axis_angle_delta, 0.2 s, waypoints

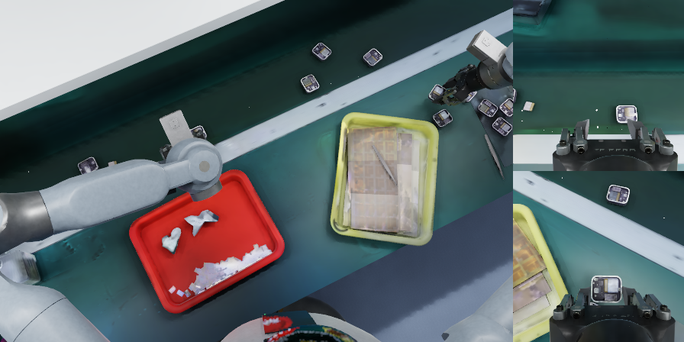R 592 -465 73, 20 23 -95, 75 -66 0, 44. L 519 171 122, 47 17 -87, 34 -94 0, 56. Camera 123 40 1197, 28 -3 -96, -11 -99 0

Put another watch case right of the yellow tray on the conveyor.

right position: 2.8 5.8 0.1; rotation: 0.83 -0.51 0.23 0.8; gripper: 3.3
left rotation: -0.42 -0.90 0.07 0.3; gripper: 5.6
